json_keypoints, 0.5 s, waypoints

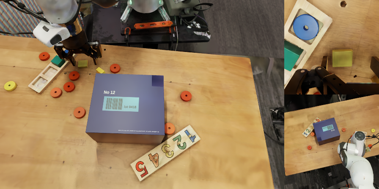R 446 -229 16, 0 0 -100, -4 100 0, 70. Camera 847 -32 556, -45 1 -89, 2 100 1
{"arm": {"points": [446.4, -229.1, 135.7, 447.9, -273.5, 15.5, 444.3, -183.8, 15.9]}}

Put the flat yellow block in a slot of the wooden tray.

{"arm": {"points": [445.0, -240.4, 135.0, 448.8, -285.4, 15.1, 441.3, -195.7, 14.9]}}
